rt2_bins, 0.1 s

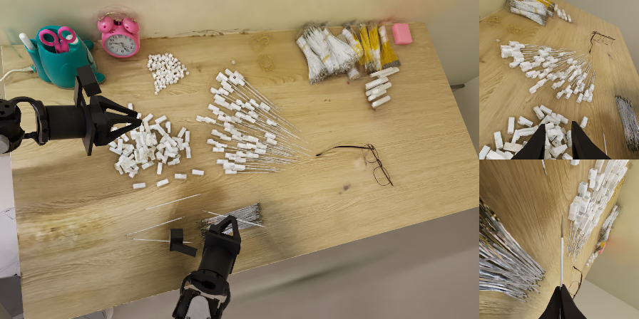R 569 -226 62, 80 33 -50, 35 42 83, 1. L 531 45 148, 85 -40 -33, -28 -89 35, 21. Camera 407 -173 776, 35 5 -94, 72 -65 24

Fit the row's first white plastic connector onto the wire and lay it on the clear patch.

0 128 128 128 128 128 128 255 131 115 127 130 128 120 193
